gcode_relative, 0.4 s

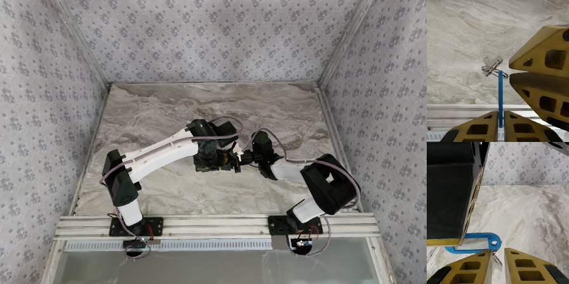R 204 -4 151, -6 99 -15, 100 6 -2, 8. L 167 13 167, 2 -7 -100, 6 -100 7, 2. Camera -177 0 947, 51 0 -86, -1 -100 -1

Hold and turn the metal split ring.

T1 G91 G1 X0.3 Y-0.4 Z0.5 A0.0 B0.1 C0.0 S7.7
T2 G91 G1 X0.4 Y-0.5 Z0.4 A0.0 B0.0 C0.0 S0.0
